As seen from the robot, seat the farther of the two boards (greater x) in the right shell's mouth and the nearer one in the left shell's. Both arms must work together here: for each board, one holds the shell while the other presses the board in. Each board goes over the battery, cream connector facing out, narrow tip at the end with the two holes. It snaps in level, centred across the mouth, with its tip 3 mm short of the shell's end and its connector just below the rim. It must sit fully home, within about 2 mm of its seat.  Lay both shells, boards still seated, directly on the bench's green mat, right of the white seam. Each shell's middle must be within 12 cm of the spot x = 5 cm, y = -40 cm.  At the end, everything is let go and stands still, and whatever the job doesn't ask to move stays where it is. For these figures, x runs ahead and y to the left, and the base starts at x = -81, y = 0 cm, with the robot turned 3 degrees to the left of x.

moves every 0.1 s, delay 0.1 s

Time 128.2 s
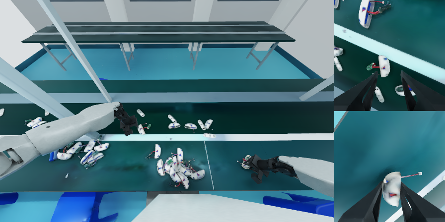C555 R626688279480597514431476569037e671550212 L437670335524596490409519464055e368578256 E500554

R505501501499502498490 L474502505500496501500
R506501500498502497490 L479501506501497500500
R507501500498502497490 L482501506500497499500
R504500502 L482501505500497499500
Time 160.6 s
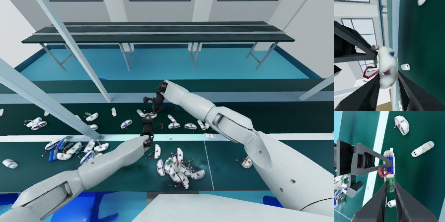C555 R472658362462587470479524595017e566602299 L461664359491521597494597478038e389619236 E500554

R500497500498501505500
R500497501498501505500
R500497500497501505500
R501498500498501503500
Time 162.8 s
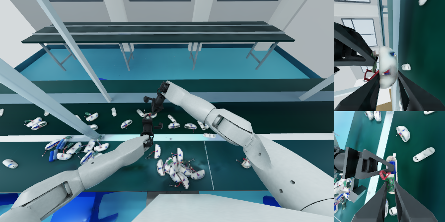C555 R470657360454582466478526594017e566604297 L461663359491521597494598479037e389619236 E500554

R503499502501500505500
R505503500500500504500
R505504499500500503500
R502502500
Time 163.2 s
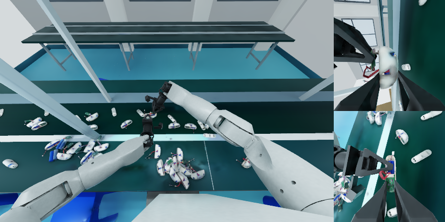C555 R471657361449580467476524594017e567605296 L461663359492521597494598479037e389619236 E500554

R501501500500500502500
R501501501
hold
hold
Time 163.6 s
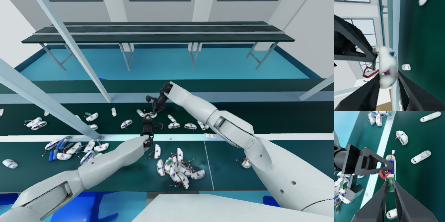C555 R471657361447578467475523594017e568606296 L461663359492521597494598479037e389619236 E500554

hold
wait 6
R500500499502501501500
R500501499503502502500
R502502497502502502500
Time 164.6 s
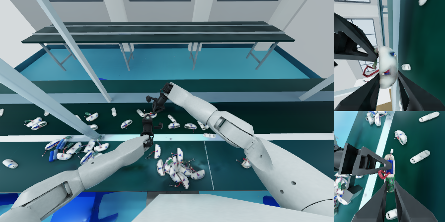C555 R471658362447578468476522595017e568606295 L461663359492521597494598479037e389619236 E500554

R502503497501501502500
hold
L500498501
R500498500500500500518 L500497501
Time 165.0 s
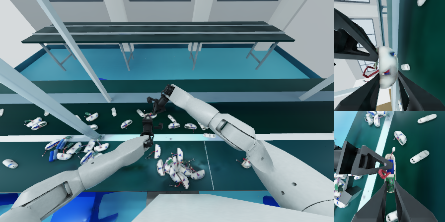C555 R471659361444577471477520595017e570608293 L462664359492521597494597478037e389619236 E500554

R500498500500500500518 L500497501
R500498499500500500511 L500497500
L500497500
L500498501
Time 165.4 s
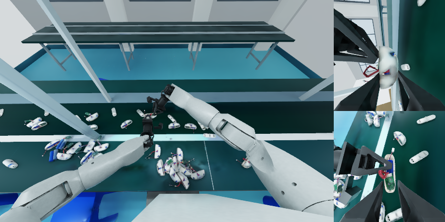C555 R471659361444577471477519596034e570608293 L462664359492521597494597478037e389619236 E500554

hold
R502496501502499494500 L500498500
R502491502504497489500 L500498500
R501486504505496487500
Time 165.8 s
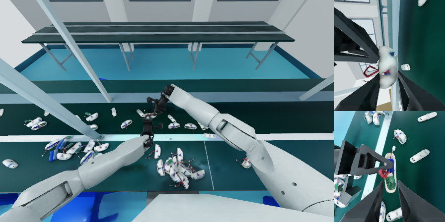C555 R472660360448580471478520596034e571608294 L462664359492521597494597478037e389619236 E500554

R500480507506496488500
R499484507504498493500
R496489503
R496496500
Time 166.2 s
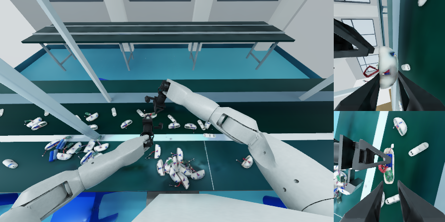C555 R474655363460588475477517596034e571602298 L462664359492521597494597478037e389619237 E500554

R499500498
hold
R499498499
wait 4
R498501498503495496467
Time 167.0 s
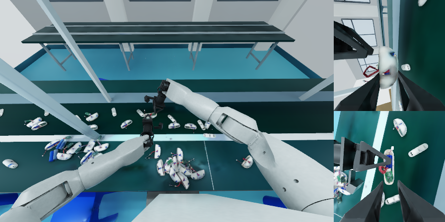C555 R474655363460588475477517596034e570601299 L462663359492521597494597478037e389619237 E500554

R496502497506490492467
R493501497508487489481
R491495500508488490500
R492494502509488490500
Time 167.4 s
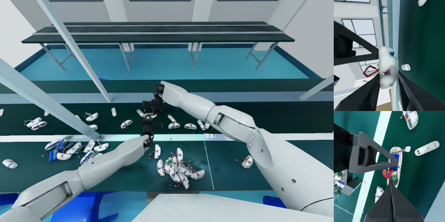C555 R473660360475594476467515593000e567599300 L462663359492521597494597478037e389619237 E500554

R494496502508488490500
R496501501505492494500
R496502501502497499500e496492504
R499506500e500495502
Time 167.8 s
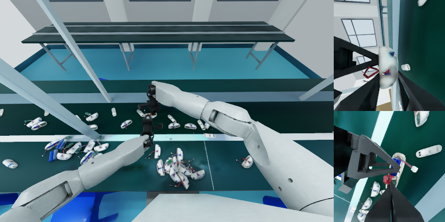C555 R470659360487598482456511589000e562595303 L462664359492521597494597478037e389619237 E500554

R501507500 L500498500
R501504501500504499500 L501496500
R501505500500507498500 L501497500
R501507499500508498500 L501497500
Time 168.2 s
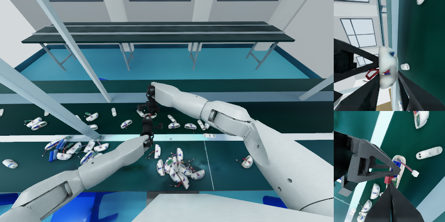C555 R469661359487597482458511590000e561594303 L461664359491522597494597478037e389619236 E500554

R502508498500508499500 L500496500
R502507499500510498500 L500496501
R502505499499512498500 L501495501
R501503499499512498500 L502494501
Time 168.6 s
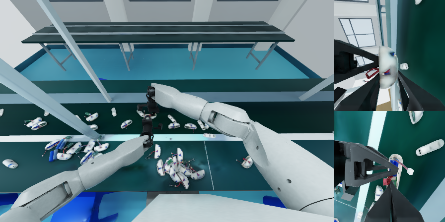C555 R469662359487598482471513595000e561595303 L461665359491523597494597477037e389619236 E500554

R501503499499512498500 L501494501
R501503499500512498500 L501495501
R501504499499512498500 L501495501
R501504500500507498500 L501496501
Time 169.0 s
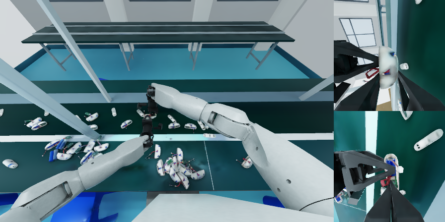C555 R469662359486598483488515598000e561597302 L461665359491523597494597477037e389619236 E500554

R501504500 L502496501
R503498502 L502496501
R504492504 L501496501
R504486505 L501497501
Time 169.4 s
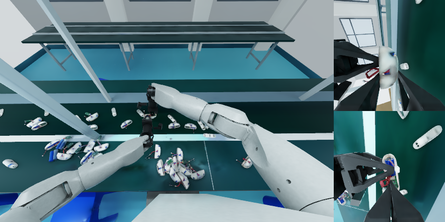C555 R469661359486598483492516598000e561597302 L461665359491522597493597478037e389619236 E500554

R503483506
R508483507500496507500 L500503499
R514485507499492514500 L499506497
R521487509499491517500 L498508497
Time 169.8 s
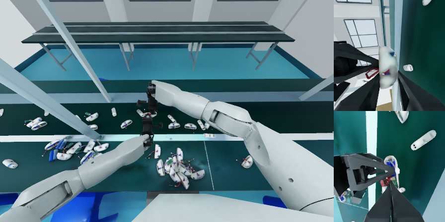C555 R469656359482597482486515598000e564595303 L462662360492519598494598481037e389619237 E500554

R526492510499492515500 L497507497
R518497505499496509500 L497505498
R507500501 L498503498
L498501499
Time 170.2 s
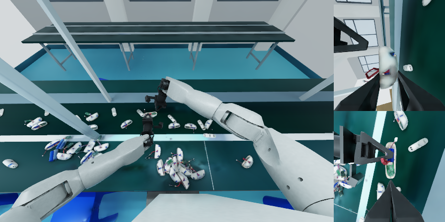C555 R479653364468592479477514596000e574598301 L462662360492519598494598480037e390619237 E500554

R495496498
R496496499
R499497501
R500498501
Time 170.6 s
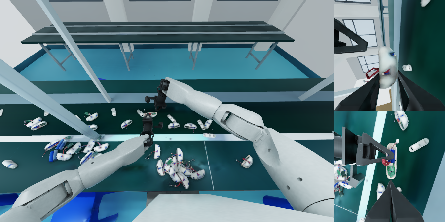C555 R478653363467592479476514596000e574598301 L462662360492520598494598479037e390619237 E500554

R500498501
hold
R500498501
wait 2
R495504498502495495500
R490509496504490490500
R485510496506486488500
R481505497505486489500
R487503498503492494500 L501498500
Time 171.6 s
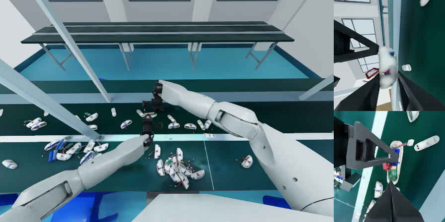C555 R475659361482596480465513593000e568595303 L462663360491521597494598479037e389619237 E500554

R495504500502497498500 L501498500
R499506499 L501497501
R506511501 L500498501
R504509499e502498500 L500498501
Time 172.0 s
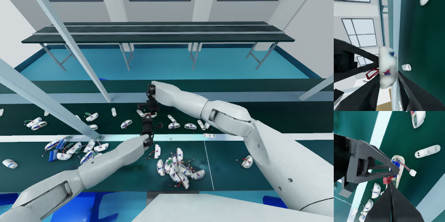C555 R470660360486597481460512591000e562594304 L461663359491521597494597478037e389619237 E500554

R503507499e502497501 L501498500
R504506499 L500496501
R504505500 L501494502
R504504500499506498500 L501494501
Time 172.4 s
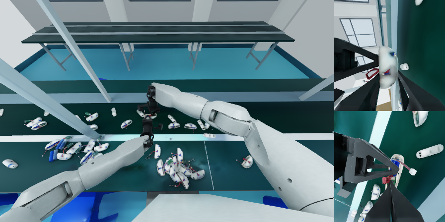C555 R470662359486597482460511591000e562594304 L461665359491522597494597477037e389619236 E500554

R504503500499511498500 L501495501
R503503500499513498500 L500495501
R503503500499512497500 L500496501
R504504499499512497500 L500496501
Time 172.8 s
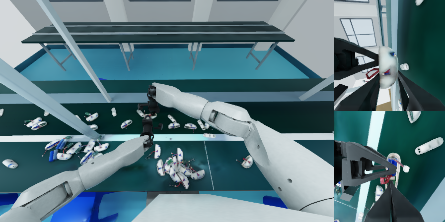C555 R470662359485597482473514595000e562595303 L461665359491522597494597477037e389619236 E500554

R503503499499512497500 L501496501
R503504499499507498500 L500497501
R503504499 L500497501
R503498500 L500497501
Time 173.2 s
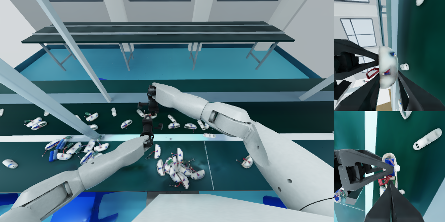C555 R470662360486597483485515598000e562595303 L461665359491522597494597477037e389619236 E500554

R504491502 L500497500
R504486504 L500497500
R504484505
R508484506500498506500 L500502499
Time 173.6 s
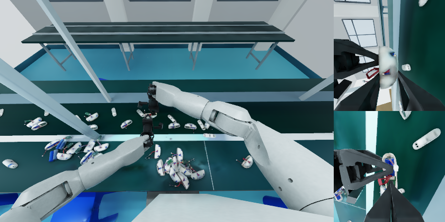C555 R470660360486597482485516598000e563594303 L462663359492520598494598480037e389619237 E500554

R512485506499496512500 L499506498
R518487507498496514500 L499506497
R523493508498497513500 L499505497
R515498503498498507500 L499503498
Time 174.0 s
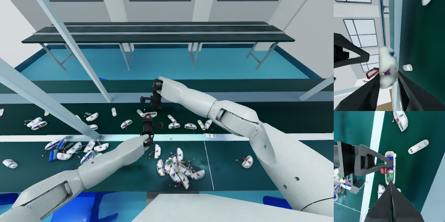C555 R473652363472594480478514596000e570595303 L462662360492519598494598480037e389619237 E500554

R507502498
R502501499
R497498498
R498498499
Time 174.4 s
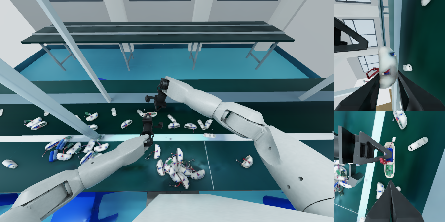C555 R478653364468592479477514596000e574596302 L462662360492520598494598480037e389619237 E500554

hold
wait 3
R495506497502500495500
R490513494503501490500
R486513492503501490500
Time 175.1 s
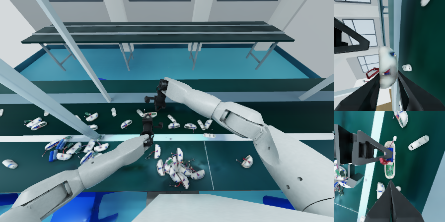C555 R477655363473594480478514597000e573596302 L462662360492520598494598479037e389619237 E500554

R486506494502500494500
R493503499 L501497501
R499505502 L501497501
R502507502 L500498500
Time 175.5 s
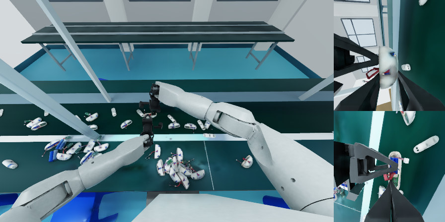C555 R471659359480596481477514596000e566596302 L461663359491521597494597478037e389619237 E500554

R503508501
R501506500
R501505500500499500500
R501504500 L501497501
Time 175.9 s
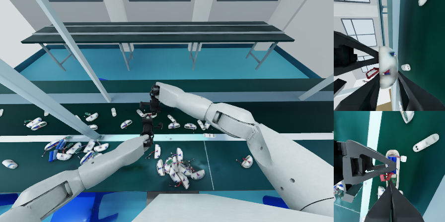C555 R472661360480596482478514597000e566596302 L461664359491521597494597478037e389619237 E500554

R501504500501498500500 L500497501
R502505500 L500498500
R502506500500497500500
R502506500 L500497500
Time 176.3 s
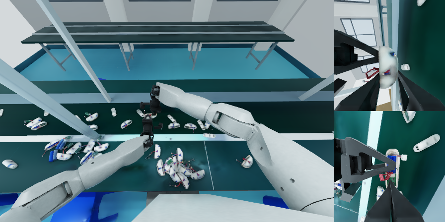C555 R472662360480596482476513596000e566597302 L461664359491522597494597478037e389619236 E500554

R503505500 L500497501
R503504500 L501496501
R502504500 L501495501
R502504500 L500496501
R502503500 L500496501
R502503501 L500496501
R502503500 L500496501
R502502500 L501496501
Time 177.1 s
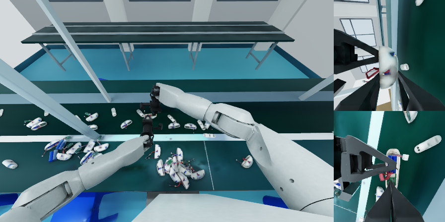C555 R472662360480596481474513596000e566597302 L461665359491522597494597477037e389619236 E500554

L501496501
L501496501
L501496501
L500496501
L501496501
R500499500501499498500 L501496501
R499499499501499496500 L500496501
R499498500502500495500 L501496501
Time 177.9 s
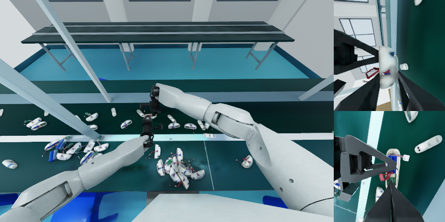C555 R472663360481597482473513596000e565597302 L461666358491523597494597476037e389619236 E500554

R499497501501500495500 L500495501
R498497501501500496500 L500495501
R498496500501500496500 L501495501
R500497500 L501495501
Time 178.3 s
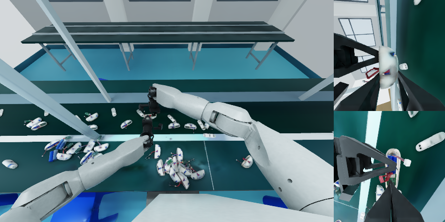C555 R471663360487598484474513596000e563595303 L461666358491523597494597476037e389619236 E500554

R500498500 L501496500
L501496500
R500498500 L501497500
R501498500 L501497500
R501498500 L501497500
L501497500
L501497500
L501497500
L501497500
L500498500
L501498501
L501498500
L501498500
L501498501
hold
L500498500
R501492501 L500498500
R501486503 L500498500
R501481504
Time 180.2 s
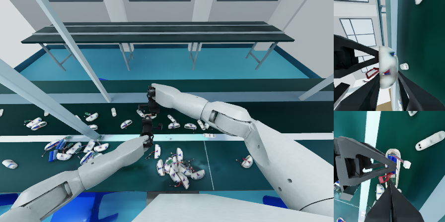C555 R471662360489598485474512596000e563594303 L461665359491522597493597478037e389619236 E500554

R500479503 L500502499
R504480504498501507500 L500506498
R508479505496502514500 L499509497497500500490
R513480505494503517500 L497510497496499500490
